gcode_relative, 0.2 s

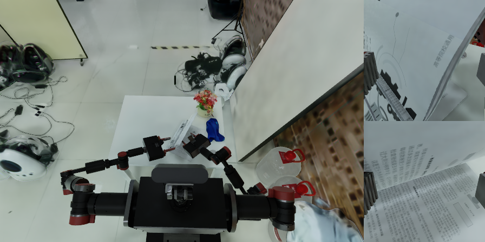R 451 -22 133, 71 49 -51, 62 -78 11, 70. L 400 80 155, 38 -89 -25, -91 -41 7, 70. Camera -123 -14 1216, 55 2 -84, 2 -100 -1

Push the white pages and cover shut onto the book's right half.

T1 G91 G1 X-4.3 Y-8.4 Z-6.1
T2 G91 G1 X-1.9 Y0.7 Z-2.3
